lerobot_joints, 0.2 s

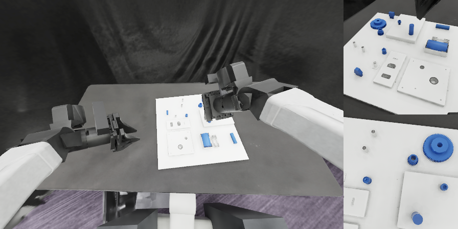R joints 17 104 86 -40 1 7, 409 -121 119, 52 14 -84, 18 -98 -5, 47. L joints 11 89 61 -35 61 61, 344 182 130, 37 -82 -43, -91 -41 0, 35. Camera 157 37 547, 54 1 -84, -4 -100 -4
{"right_j1.pos": 17.1, "right_j2.pos": 103.7, "right_j3.pos": 86.1, "right_j4.pos": -39.8, "right_j5.pos": 1.1, "right_j6.pos": 7.4, "right_grip.pos": 64, "left_j1.pos": 10.5, "left_j2.pos": 89.0, "left_j3.pos": 60.8, "left_j4.pos": -35.3, "left_j5.pos": 61.3, "left_j6.pos": 60.6, "left_grip.pos": 47}

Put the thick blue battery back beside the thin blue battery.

{"right_j1.pos": 19.7, "right_j2.pos": 108.8, "right_j3.pos": 91.1, "right_j4.pos": -55.1, "right_j5.pos": 1.9, "right_j6.pos": 14.8, "right_grip.pos": 63, "left_j1.pos": 10.5, "left_j2.pos": 89.0, "left_j3.pos": 60.8, "left_j4.pos": -35.3, "left_j5.pos": 61.3, "left_j6.pos": 60.6, "left_grip.pos": 47}
